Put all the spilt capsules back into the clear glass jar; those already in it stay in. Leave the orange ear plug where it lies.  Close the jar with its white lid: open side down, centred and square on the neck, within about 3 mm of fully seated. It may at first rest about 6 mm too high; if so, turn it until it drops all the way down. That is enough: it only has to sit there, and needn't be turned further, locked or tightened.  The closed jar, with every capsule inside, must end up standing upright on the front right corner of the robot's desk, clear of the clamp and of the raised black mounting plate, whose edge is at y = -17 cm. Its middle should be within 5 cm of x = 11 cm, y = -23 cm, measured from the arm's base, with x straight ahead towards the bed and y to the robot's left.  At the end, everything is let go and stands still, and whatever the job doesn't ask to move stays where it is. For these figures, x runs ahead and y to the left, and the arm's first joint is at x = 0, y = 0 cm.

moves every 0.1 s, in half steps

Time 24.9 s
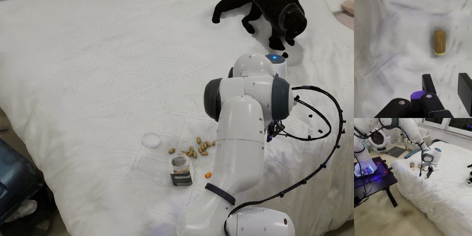C542 R581843603504600500434502575027e545715508

R489504505500498508500
R489504505500498508500
R493504504500498508500
R497502503
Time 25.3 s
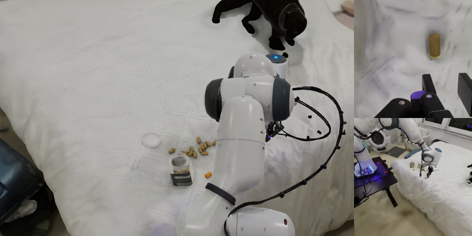C542 R580843604500600500433500575027e545716508

hold
hold
hold
hold
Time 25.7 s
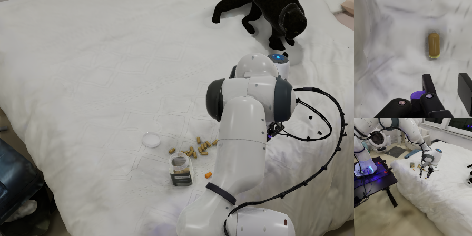C542 R580843604499600500433499574027e546716508

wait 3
R494510493500498498500
R489520488
R482534484500494498500
R479542480500494498500
R481542482
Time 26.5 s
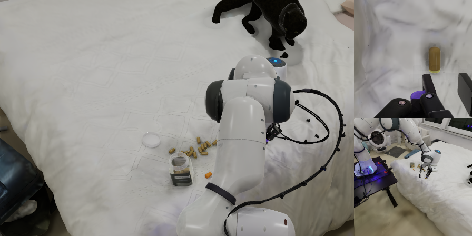C542 R577848602498600498431500573027e546718509

R488538486
R494524491505498497500
R499512494505498497500
R501504496
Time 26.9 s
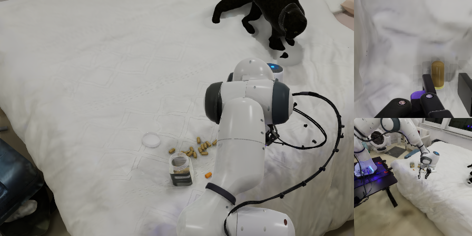C542 R576852601498600498431500572027e545720510

hold
hold
hold
R499498496
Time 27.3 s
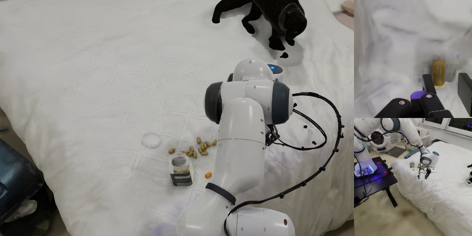C542 R577852601499600499431500572027e545720510

R497496495
R497500495
R496504493
R498508492
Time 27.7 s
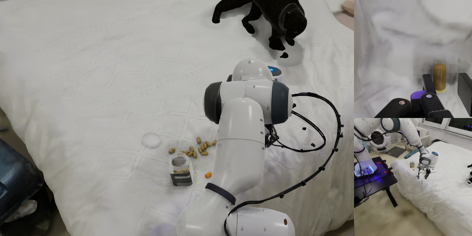C542 R576854601500600500430500572027e545719510

R498512492
R499512494
R499512496
R500508500500500500473
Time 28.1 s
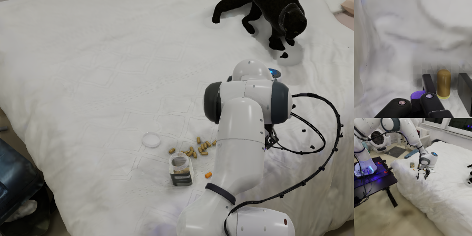C542 R576855600500600500431500572025e545719510

R500508500500500500473
R499508502500500500477
R497510503500500500487
R497510503500500500491
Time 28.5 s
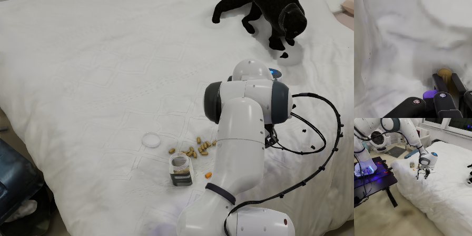C542 R576854599500600500431500572009e545719510

R497510503500500500491
R498490507500500500491
R498472511
R487432507500496498491
R480392501500492498491
R463360484499484494491
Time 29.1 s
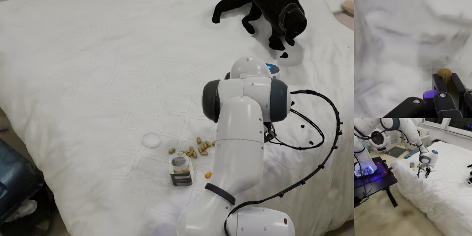C542 R574848603500600503429498570009e543715508

R453342458496480493491
R440364438496478491491
R433392428494480491491
R432420422494480491491
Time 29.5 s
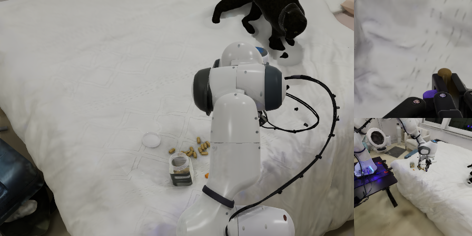C542 R565832601502600504423499563009e537702502

R458448436494486491491
R457464442496488491491
R454476447500488490491
R442480448500488490491
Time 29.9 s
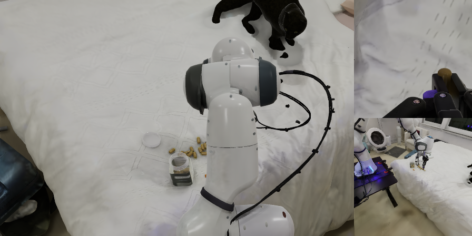C542 R553827593504600503417502555009e532694496

R454482455500492490491
R450480456500492490491
R447478457502492489491
R440480455502490489491
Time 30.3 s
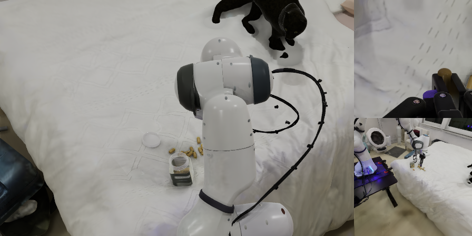C542 R542828587507600503413505550009e527691493

R454480462502494491491
R452478462502494491491
R449478461502492491491
R441478459502490491491
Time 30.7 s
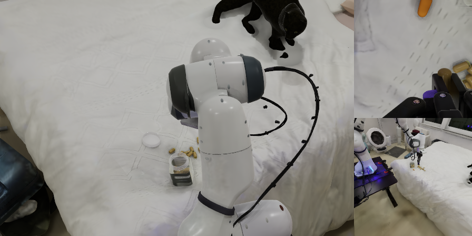C542 R531828582509600504410506544009e523688490

R453480466502494491491
R450480465504494491491
R448480465504492491491
R441480461504490491491
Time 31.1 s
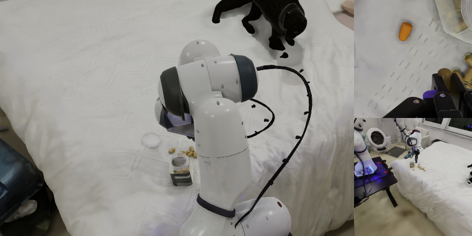C542 R520828577511599505408508538009e518686486

R454480470502494493491
R459478473502494493491
R468478477502496493491
R473480480504496493491
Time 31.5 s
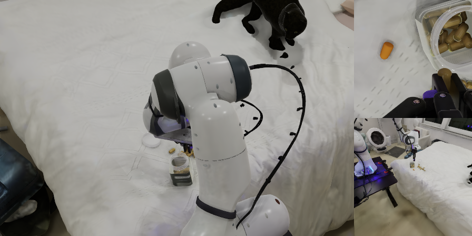C542 R512828573512599506406510534009e515685484

R475480483504498493491
R482480486502498493491
R491480490502500493491
R496480493503500495491
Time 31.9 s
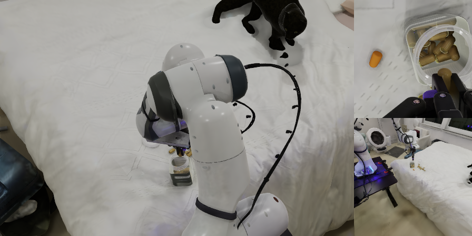C542 R505828570514599507405511531009e512684482

R499480494503500495491
R499480494503500495491
R497480495503500495491
R497480495503502495491
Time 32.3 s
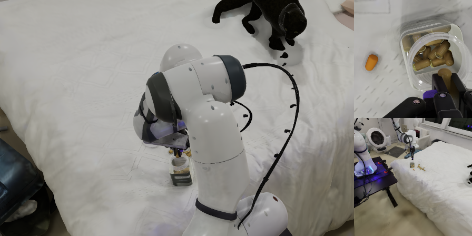C542 R503828569514599507405511529009e512684481

R501480498503502495491
R506480501503502495491
R511480502503504495491
R515482503503504495491
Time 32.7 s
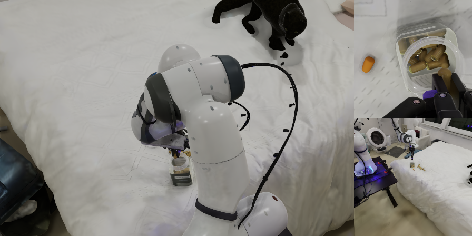C542 R502828568514599507405512529009e511683481

R515482503503504495491
R515482503503504495491
R511482502
R506486501
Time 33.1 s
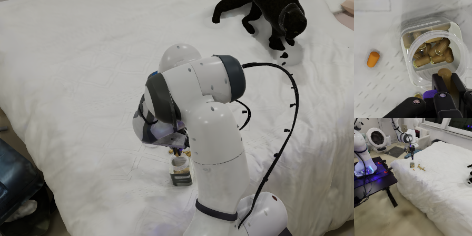C542 R503826569516598508405513530009e511683480

R503492497
R501498496
R501502496
hold
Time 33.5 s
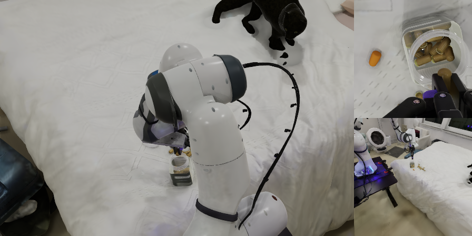C542 R503825568516598509406513531009e512682479

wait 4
R499500504
R499500504
R499500504
R499500504
R499500504
R499500504
hold
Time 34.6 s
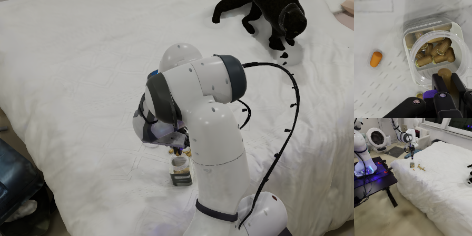C542 R503825568516598508406513531009e512682479

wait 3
R501518498
R501534496
R502552493
R501564494
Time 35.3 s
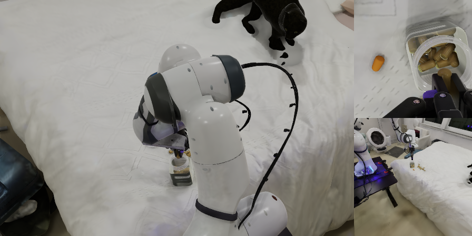C542 R504828567517598507406515530009e511684481

R498566499
R496562499
R494544501505500505514
R491528504505500505507
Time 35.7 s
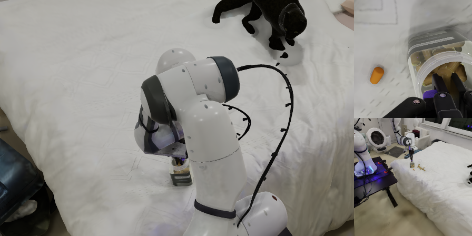C542 R505835566518598507406516529013e509687484

R491514506505502505507
R491508506503502505500
R491506506503502505500
R491506506503502505500
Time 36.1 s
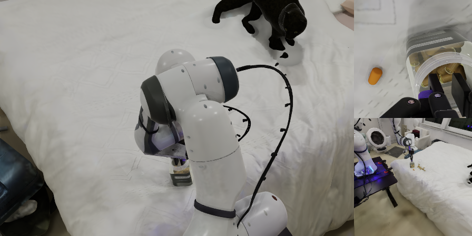C542 R505836566518598507406515529016e508687484

R493508504503502505500
R497508503
R498506500
R500504498
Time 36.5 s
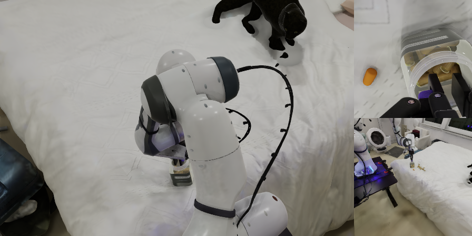C542 R504837567516598508406513530016e509688485

hold
R500482500
R499462502
R498428507
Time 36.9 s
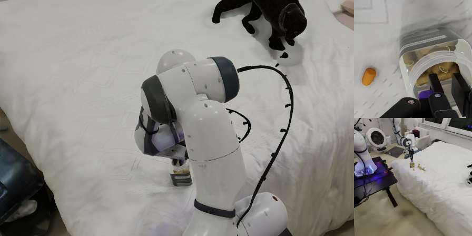C542 R503836568516598509406512531016e509687485

R498396511
R521400526496504501511
R541416542496510501511
R549444542494510501508
